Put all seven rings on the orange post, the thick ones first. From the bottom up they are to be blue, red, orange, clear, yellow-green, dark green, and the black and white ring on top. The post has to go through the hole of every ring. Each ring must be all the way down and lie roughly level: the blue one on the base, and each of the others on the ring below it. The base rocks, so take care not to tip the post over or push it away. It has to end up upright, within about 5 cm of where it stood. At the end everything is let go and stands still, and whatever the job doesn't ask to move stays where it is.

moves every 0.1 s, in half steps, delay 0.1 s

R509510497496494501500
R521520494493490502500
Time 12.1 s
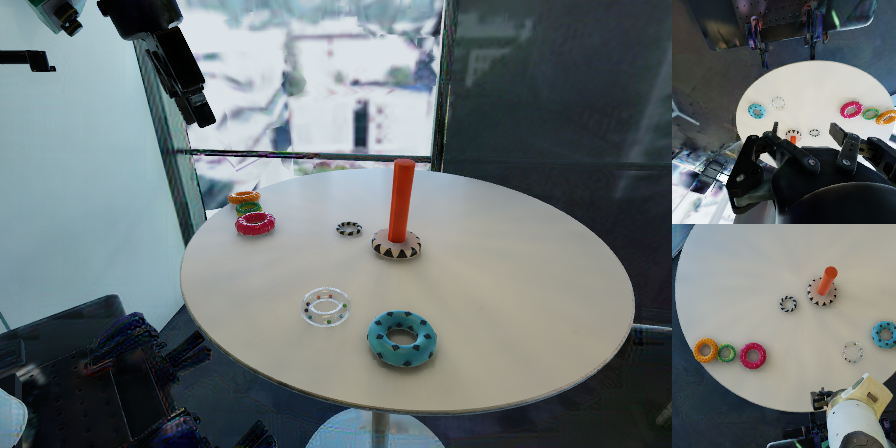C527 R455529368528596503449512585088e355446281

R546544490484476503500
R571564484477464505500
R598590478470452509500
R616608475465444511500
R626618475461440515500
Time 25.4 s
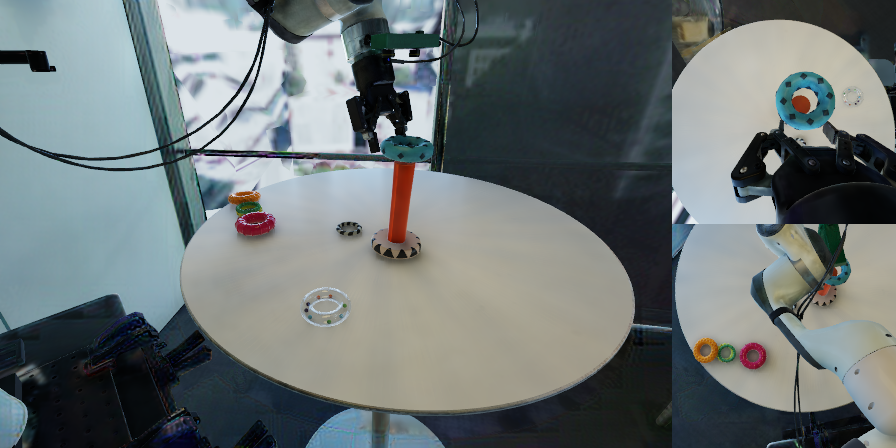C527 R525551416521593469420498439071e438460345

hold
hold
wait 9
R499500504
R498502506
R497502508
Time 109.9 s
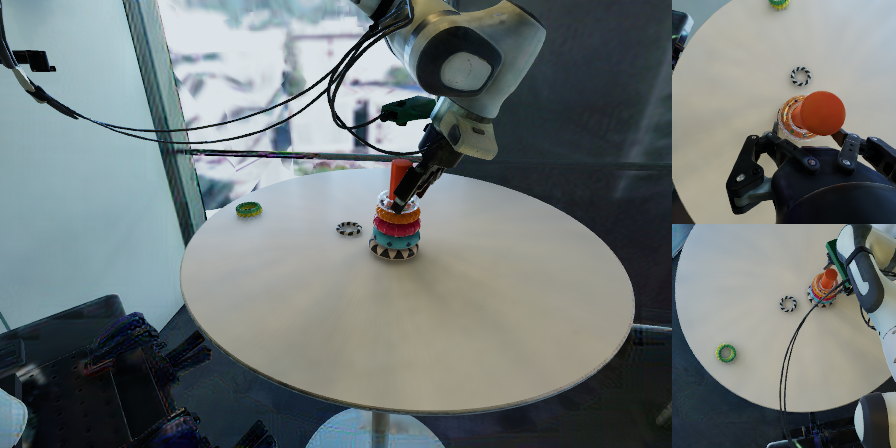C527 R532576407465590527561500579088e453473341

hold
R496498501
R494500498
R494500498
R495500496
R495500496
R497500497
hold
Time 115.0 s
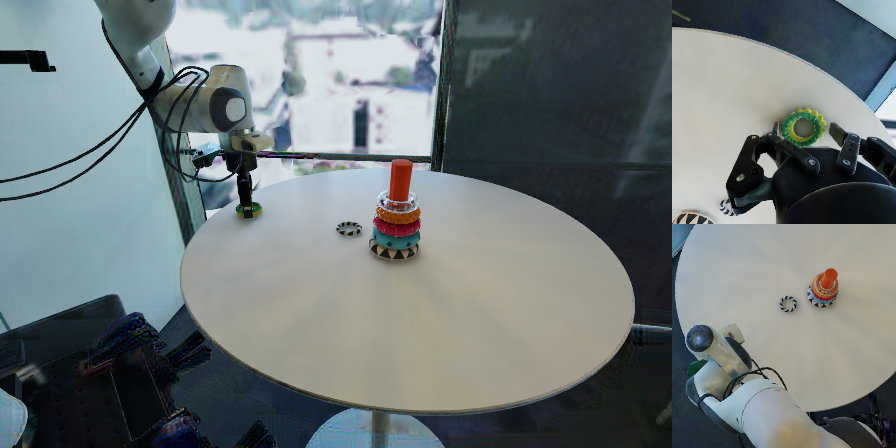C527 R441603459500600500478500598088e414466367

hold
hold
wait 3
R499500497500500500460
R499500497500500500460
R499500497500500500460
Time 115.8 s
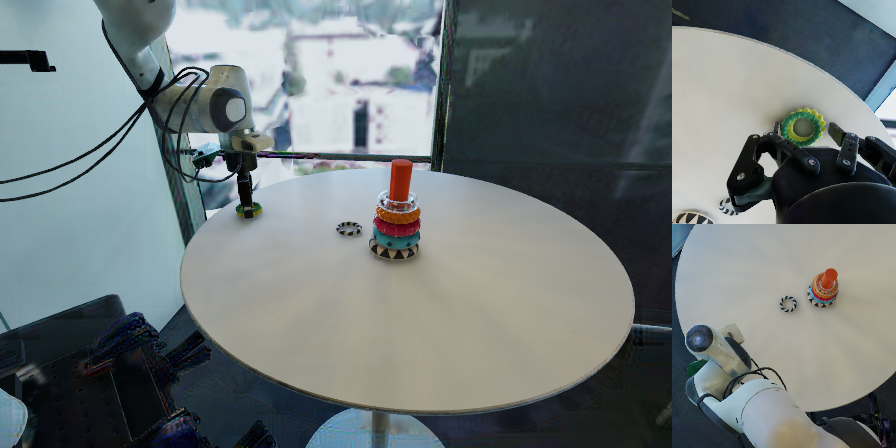C527 R441603459500600500478500598081e414467368

R499500497500500500467
R499502496500500500475
R499500496500500500475
R499500496500500500475
R499500496
R499500496
R499500496
R499500496
R499486496
R499472496
R515440488500504500490
R528410478499506502490
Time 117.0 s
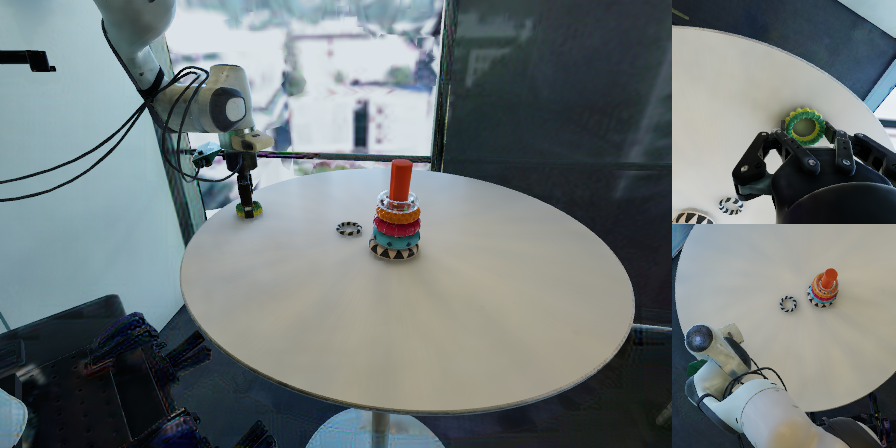C527 R441602459500600500478500598067e414467368

R561388455499508502490
R585378434499510504490
R602378416498510506490
R607384407497508508490
R601388405499506508490
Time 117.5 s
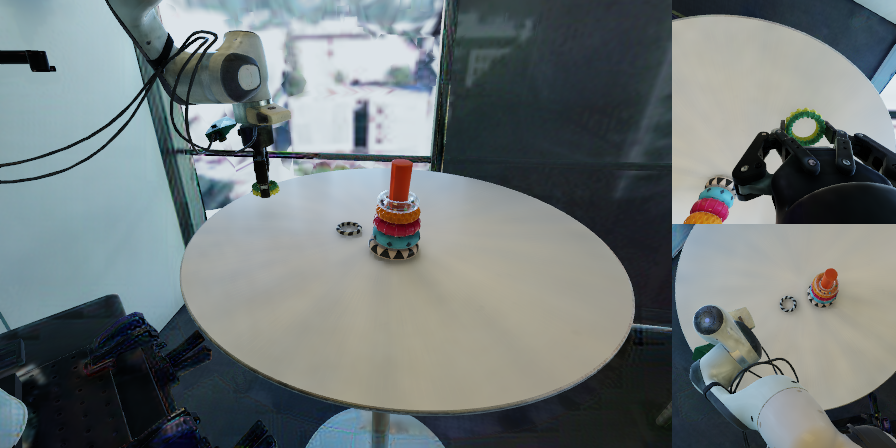C527 R457585454503600501486500599067e416458359

R595390410501506509490
R589392411501506511490
R587394415501504511490
R589398418503504511490
R594402422503504511490
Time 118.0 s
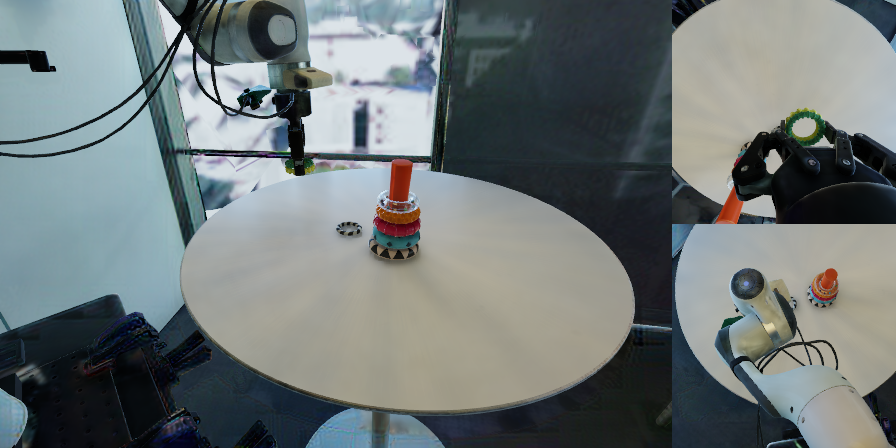C527 R481566439503600500493501600067e420451348

R599414425503504509490
R602426429503504509490
R595444435505504510490
R590456439504504512490
R588470445504502512490
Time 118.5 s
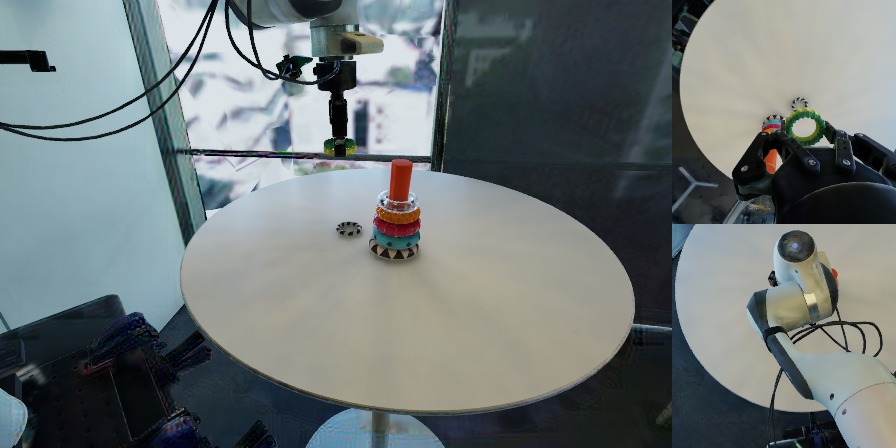C527 R503553424502600500499500600067e424448341

R589478449505502510490
R591492454505502510490
R592502457505500510490
R582506464505500510490
R570508473505498510490
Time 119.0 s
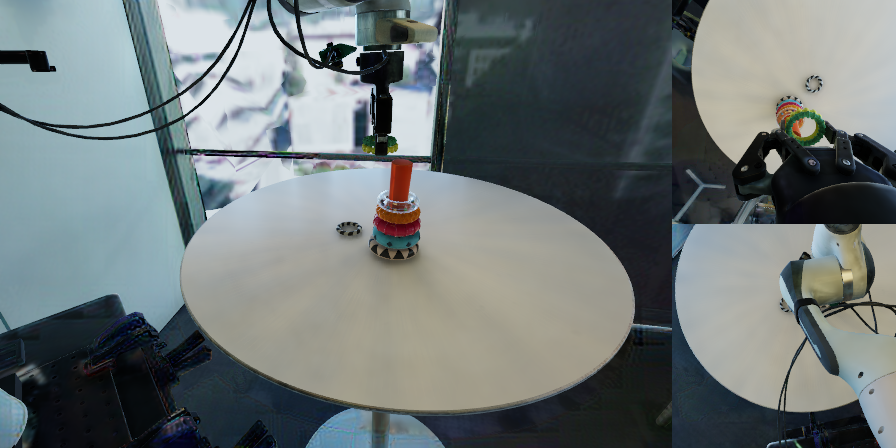C527 R520550413501600500504500600067e429450340

R549504487505498510490
R530502497506496508490
R513498506506496508490
R501494509506494508490
R495494509506494508490
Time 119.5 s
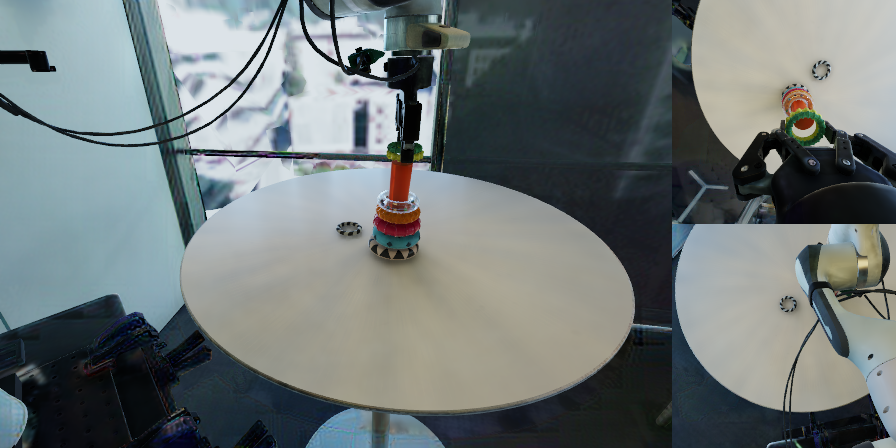C527 R531552408501600499507501600067e435454341

R494492506506494508490
R494494506506494508490
R494494506506494508490
R496494505504496506490
R499496504
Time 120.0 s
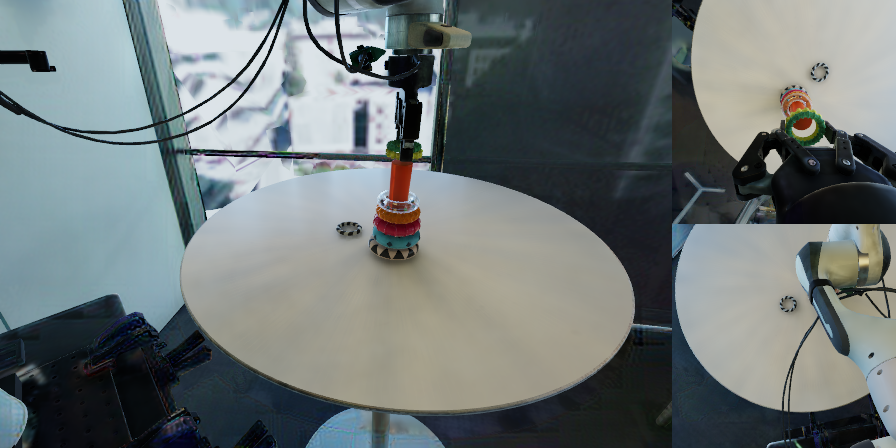C527 R530551408498600501505499600067e436455341

R499500502
hold
hold
hold
hold
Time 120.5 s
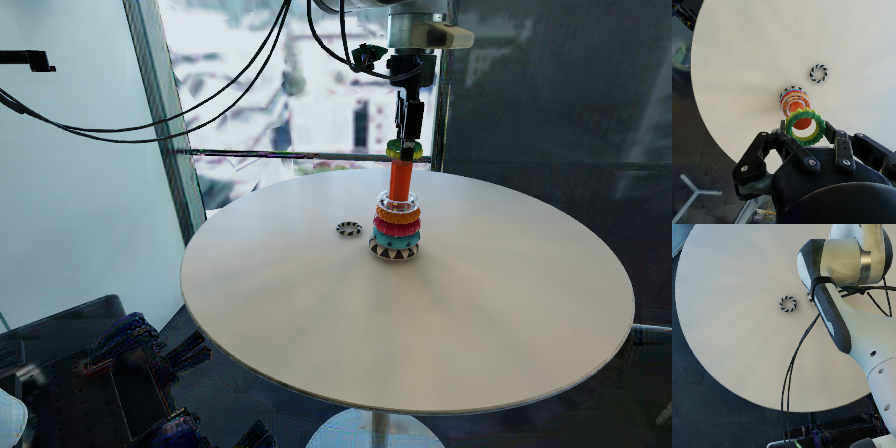C527 R530551409497600501504499600067e436455341

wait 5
R498502499
R496506499
R496508499
R497512497
R497518497
R497522497
R497522497
R497522497
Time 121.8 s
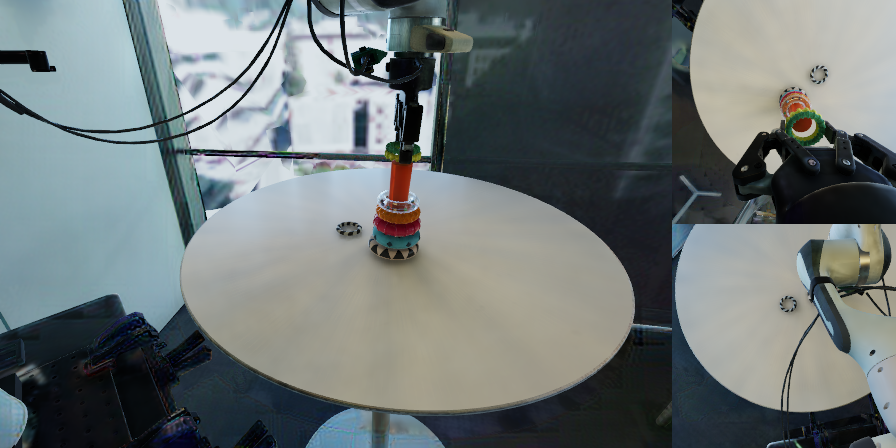C527 R530553409496600501504499600067e437456341

R498524499
R498522499
R498524499
R498524499
R500522500
